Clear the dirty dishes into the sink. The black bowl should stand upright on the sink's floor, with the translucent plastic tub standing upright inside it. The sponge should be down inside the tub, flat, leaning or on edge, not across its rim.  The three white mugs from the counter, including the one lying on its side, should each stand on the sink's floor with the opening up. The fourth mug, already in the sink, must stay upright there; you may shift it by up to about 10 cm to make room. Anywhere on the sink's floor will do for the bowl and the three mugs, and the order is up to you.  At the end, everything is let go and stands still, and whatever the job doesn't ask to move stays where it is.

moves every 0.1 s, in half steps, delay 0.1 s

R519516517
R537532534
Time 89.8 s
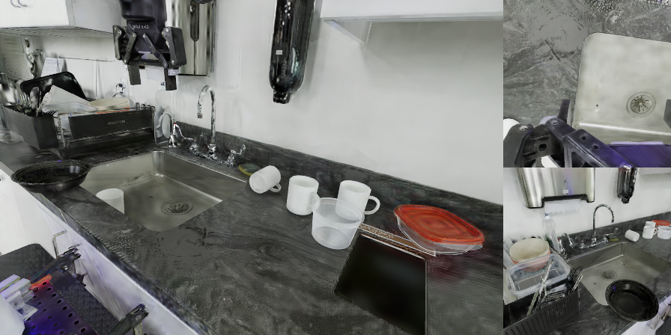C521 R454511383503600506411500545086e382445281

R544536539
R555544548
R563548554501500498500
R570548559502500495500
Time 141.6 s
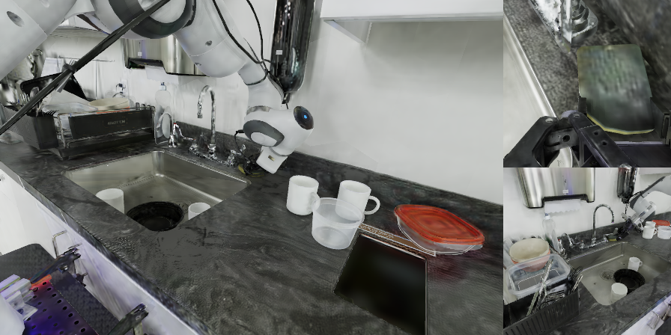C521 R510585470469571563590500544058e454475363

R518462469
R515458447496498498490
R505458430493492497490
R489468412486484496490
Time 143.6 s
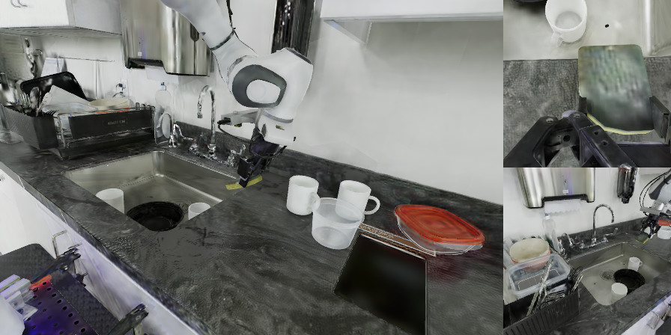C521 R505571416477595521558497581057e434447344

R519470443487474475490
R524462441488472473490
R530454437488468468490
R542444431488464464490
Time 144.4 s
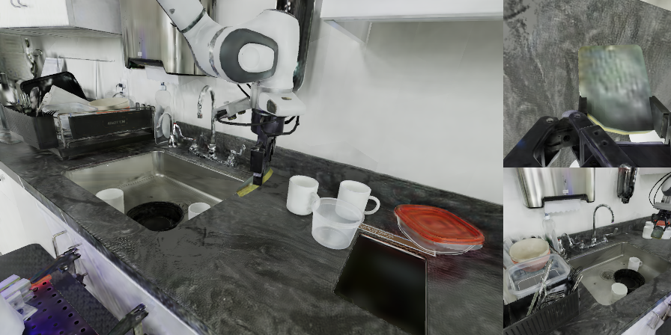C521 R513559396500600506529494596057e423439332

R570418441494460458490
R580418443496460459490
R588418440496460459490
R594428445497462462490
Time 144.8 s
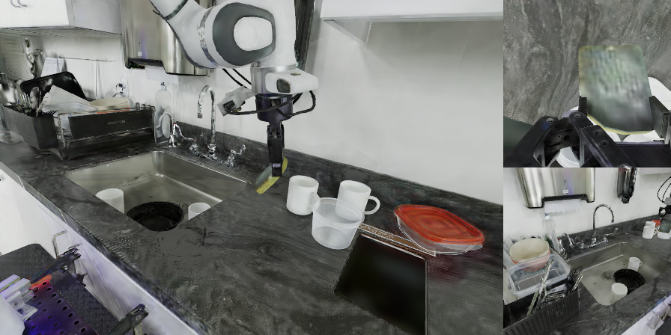C521 R521548388517598507508492599057e418436324

R597436449498464464490
R586452459498472471490
R592472471499474473490
R597486479499476473490
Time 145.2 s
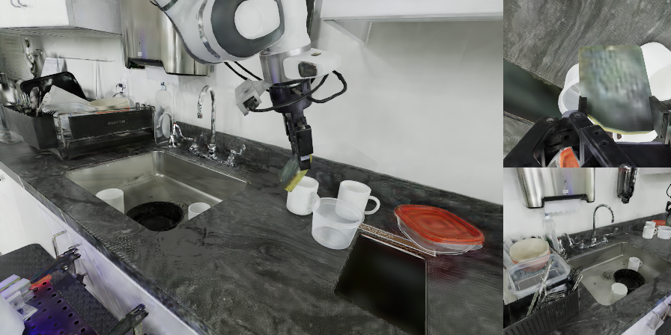C521 R532540380531594512491490599057e416436320

R603514495499480478490
R603536504498486484490
R601550514497490488490
R586538518495492491490
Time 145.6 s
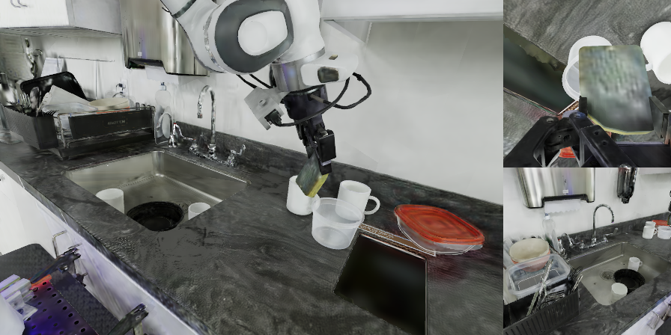C521 R541542377538591517482490598057e419436322

R582532521496494494490
R578526521496496494490
R574520522498498495490
R569520522498498495490
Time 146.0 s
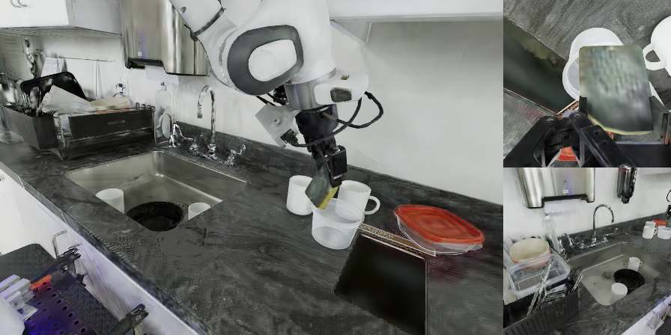C521 R548548377538591517480490597056e426439328

R562518523498498495490
R558516521498498495490
R556514522498498495490
R554512522
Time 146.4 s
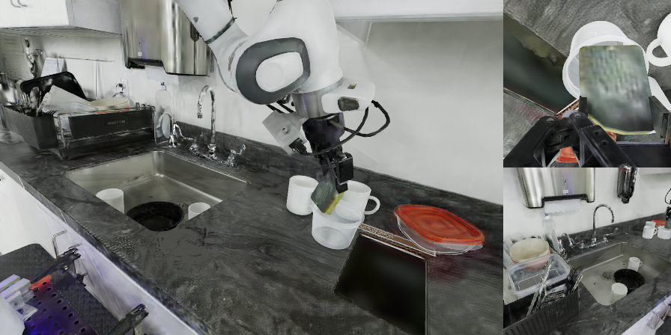C521 R551551378539591517480491598056e429440331

R554512522
R552510521
R546506520
R542502519
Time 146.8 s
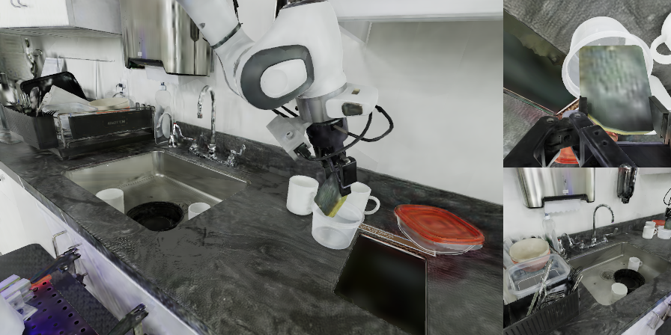C521 R553552378539591516480491598056e431442333

R538500519
R538498519
R536498518
R532500516
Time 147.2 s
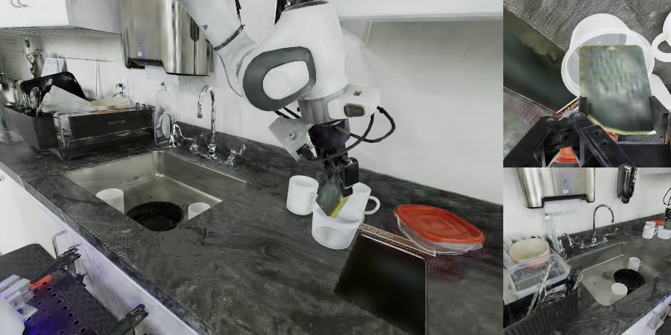C521 R555553379539591516480491598056e432442333

R526500511
R516500507
R507498503
R500496500
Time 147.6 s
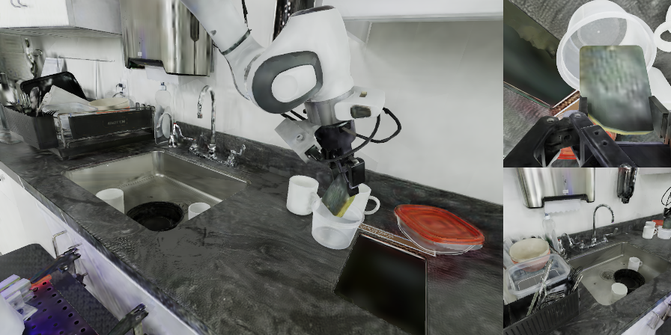C521 R559553381540590516479492597056e435444335

R496494498
R495496498
R494496499
R492496499
R492496499
R492496499
R492496499
R492496499
R492498499
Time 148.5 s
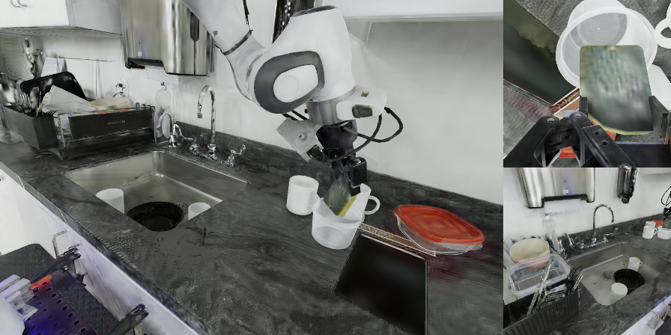C521 R559553381541590516479492597056e435444335

R492500499
R494502499
R496502500
hold
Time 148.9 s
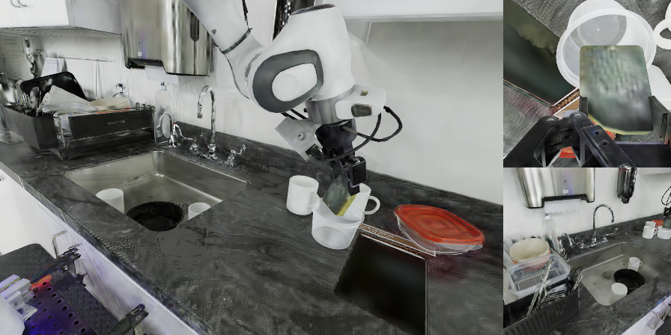C521 R559553381540590516479492597056e435444335

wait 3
R504520502
R505540502
R507558503
R513568501
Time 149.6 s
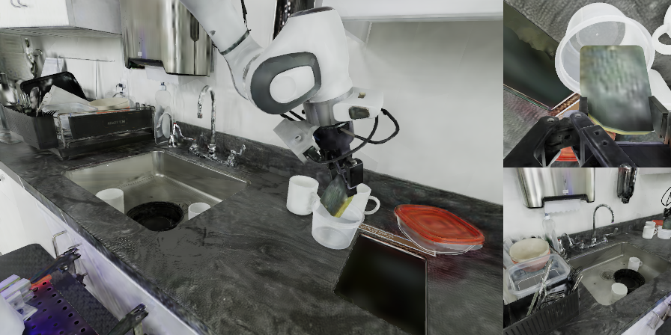C521 R557554381540590517479491597056e435444335

R516558498
R519554497
R521546498
R519542497
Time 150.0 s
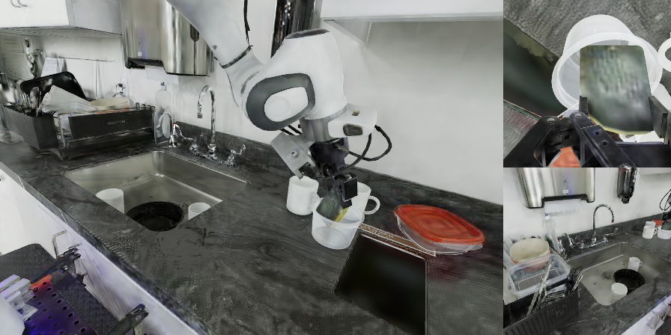C521 R557562381539590516479492597056e438446337

R519538497
R519536497
R518532499
R518532499
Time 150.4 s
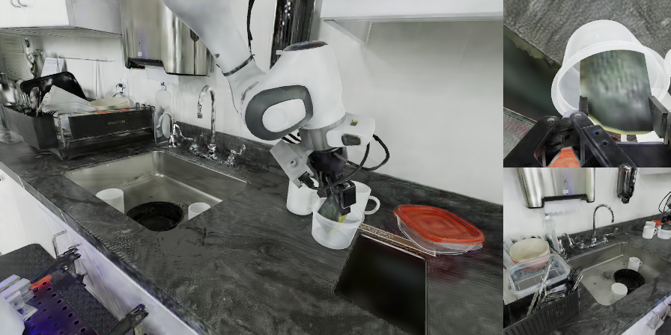C521 R557566381539590516479492597056e440447339

R518532499
R518530499
R516526498
R518520499
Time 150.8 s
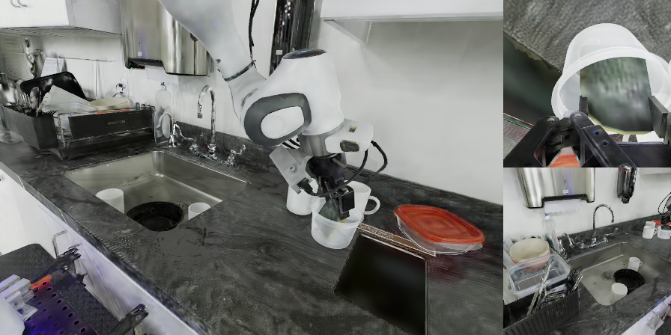C521 R557568381539590516479492597056e441448339

R518514499
R518512499
R518512499
R518512499
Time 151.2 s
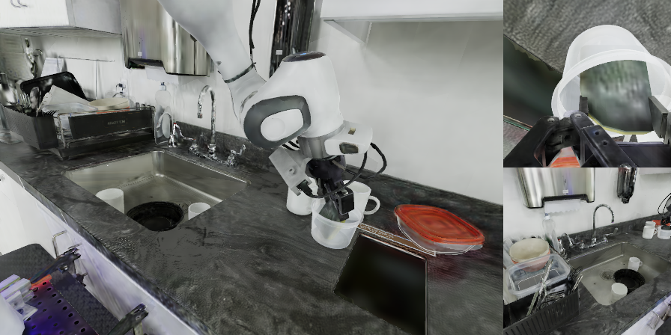C521 R557569381539590516479492597055e442449339

R516512498
R515508500
R512504503
R507500503
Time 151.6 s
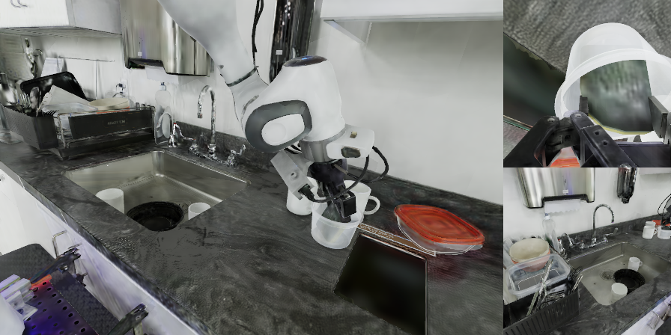C521 R558571381540590516479492597055e443450340

R503498503
hold
hold
R496498498
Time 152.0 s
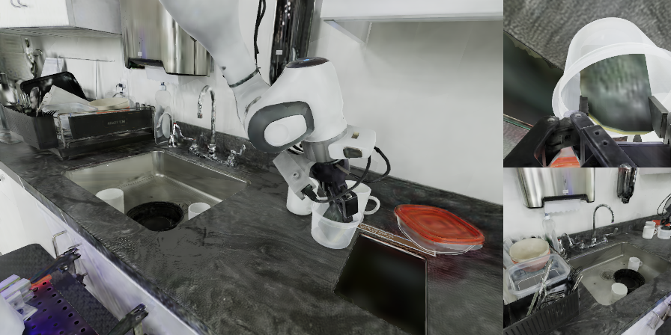C521 R559571381541590516479492597055e444450340

R496498498
R496498498
R496498498
R496498498
R496500498
R496500498
R496500498499500502518
R496498498499500502518
R496500498499500502518
R496500498499500502511
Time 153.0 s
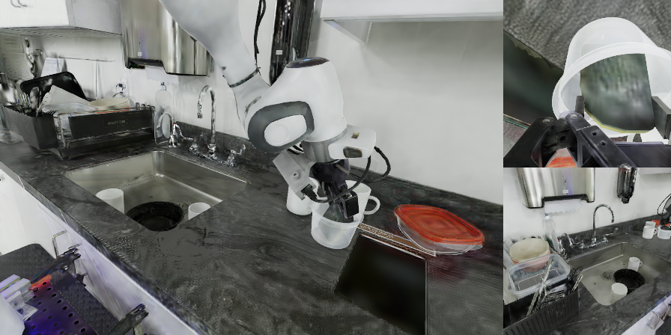C521 R559571381541590516479492597066e444450340

R496500498
R496500498
R496500498
R496498498
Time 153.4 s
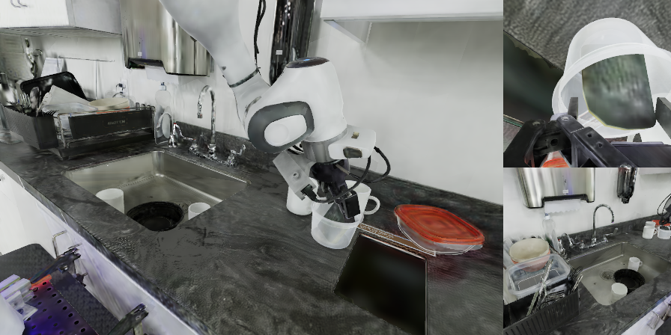C521 R559571381540590516479492597073e444450340

hold
hold
R497496501
hold
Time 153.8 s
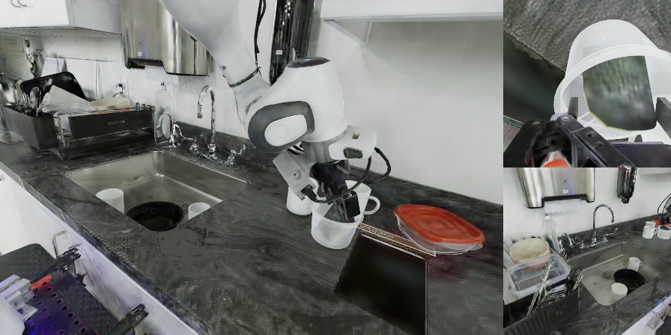C521 R559571381540590516479492597073e444450340

R485466495
R470436489
R461404474500512504500
R452384459503528508500
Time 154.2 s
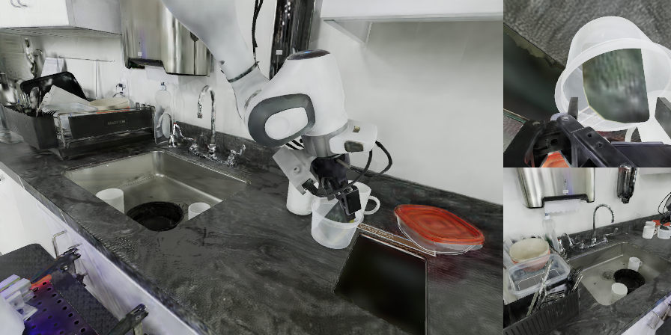C521 R558567380540590516479493597073e441448339

R455384447505542513487
R462392442507548514487
R466408439509552515480
R473420438509554515489
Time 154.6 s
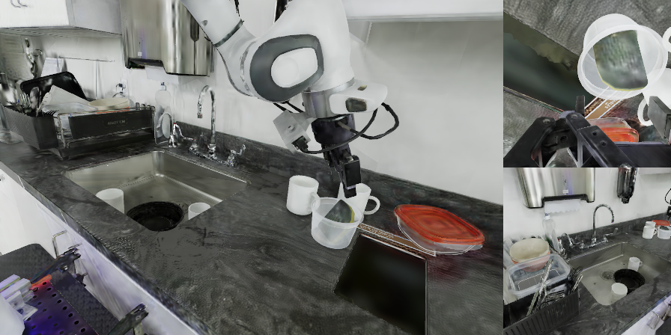C521 R554549373536593510497491599060e430441332

R469444442508550512484
R464462447508546512492
R460492458507544510487
R454518466508542508493
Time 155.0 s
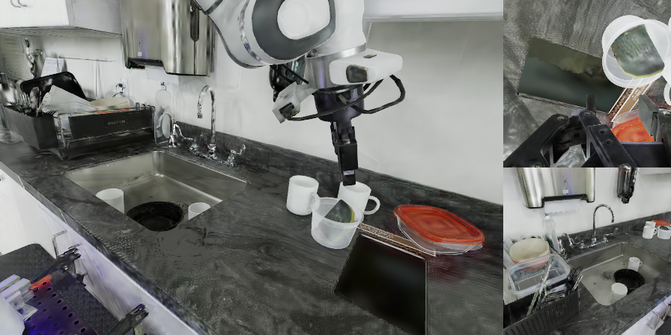C521 R549540363531595506521487597042e424438324

R462546492508542508495
R473558512508538506500
R487548518505530502500
R505542528504524500500
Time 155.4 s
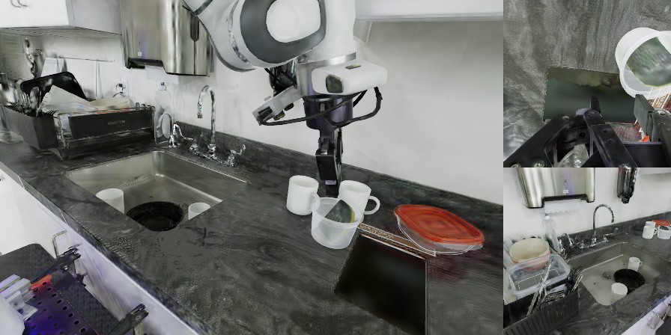C521 R543545360526597504540486591036e422437322

R519538532503522497500
R526538536503520497500
R528536536504518495500
R532530536504516495500
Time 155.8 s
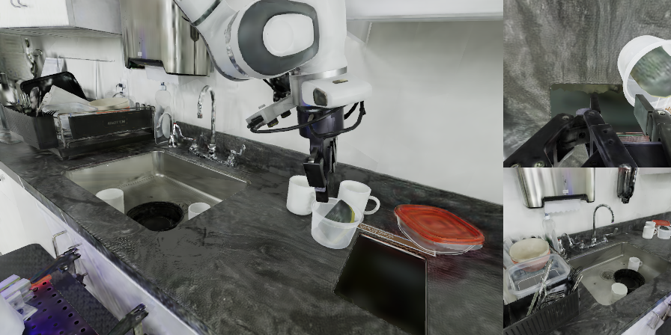C521 R541550363524597502548486587036e423438324

R533524534504514495500
R534522532504512495500
R534520532504512495500
R532522532504512495500
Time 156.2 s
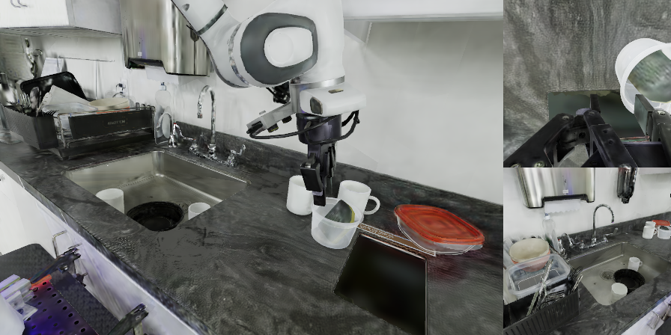C521 R541553365523597502552486584036e425439327

R531518529504512495500
R531514525504508495500
R530510522502508495500
R529508519503506493500
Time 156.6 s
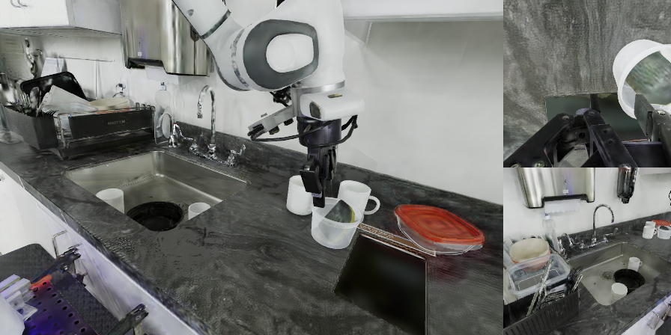C521 R542555366522598502554486583036e427439329

R527508518503506493500
R525508518502504495500
R521508516502504496500
R517508510
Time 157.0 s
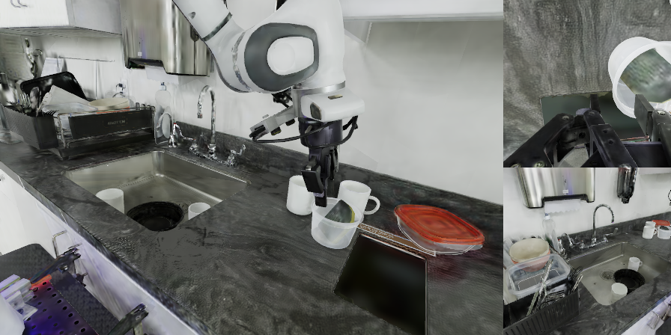C521 R543555368524597503555484582036e427440330

R511504505
R507502499
R502498496
R498496495
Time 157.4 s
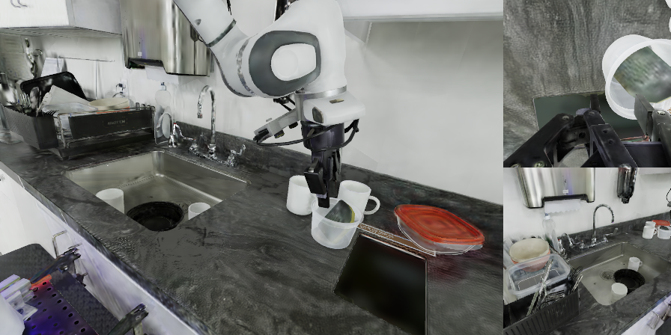C521 R546556369525597502556484581036e429441332

R497496497
R494496499
R493496501
R493496501
R494496499
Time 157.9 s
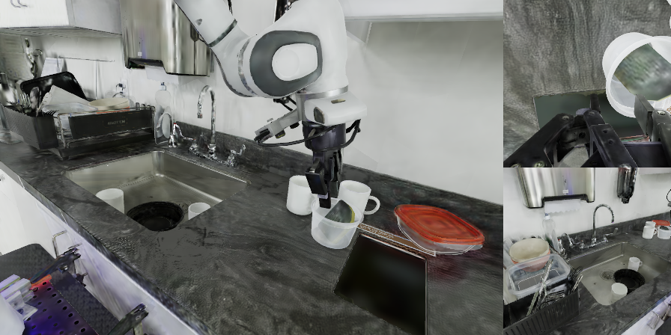C521 R546556369525597502556484581036e429441332

R495496498
R495496498
R495496498
R495498498
R495500498
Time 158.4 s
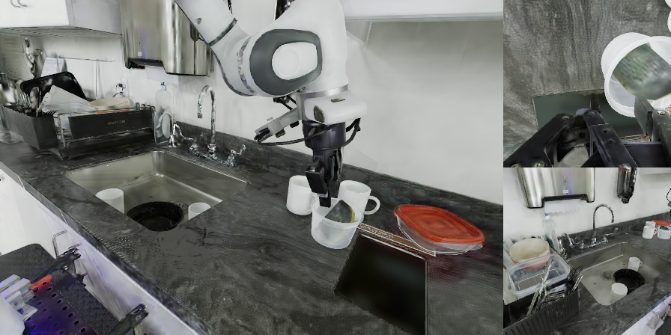C521 R546556369525597503556483581036e429441332

R493502497
R495502498
R495502498
hold
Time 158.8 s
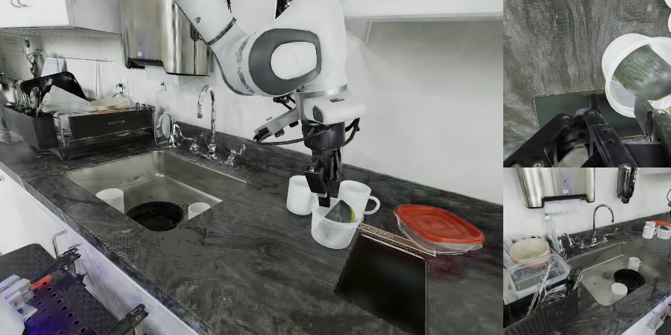C521 R545556369525597503556483581036e429441332

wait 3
R506528501
R510550502
R514552504
R524562506
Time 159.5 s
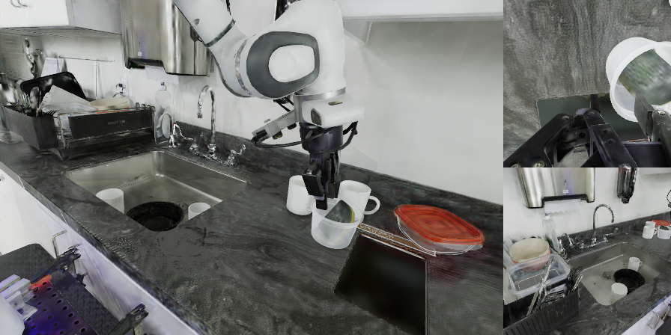C521 R544558368523597503556484582036e429441332

R530562507
R532560506
R531550505
R532542506
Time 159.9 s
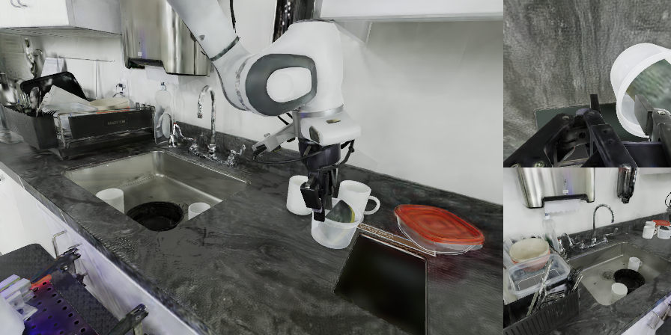C521 R544565368523597502556485582036e432443335

R532536507
R532532507
R532530507
R534530508
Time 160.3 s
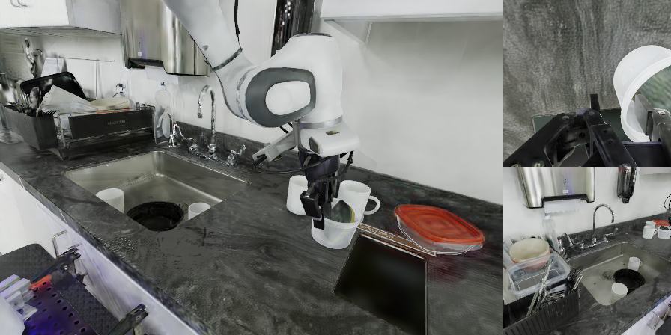C521 R545569368523597502556485582036e435444337

R534532508
R532526507
R530522507
R528516506
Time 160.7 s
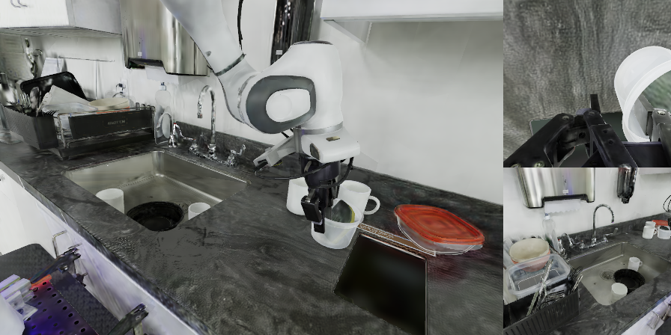C521 R546571369523597502556485582036e436445338

R528514506
R527512508
R524512506
R516510503
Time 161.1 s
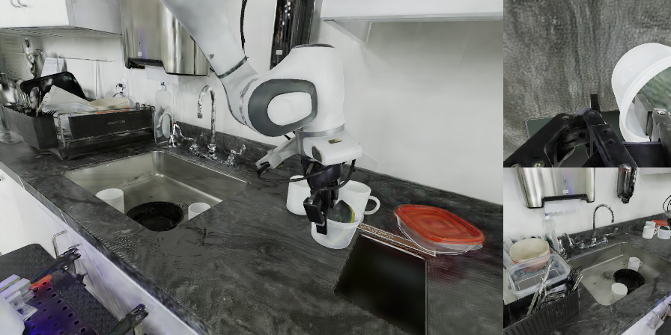C521 R548572369524597503556484581036e437446339

R510506502
hold
hold
R496496500
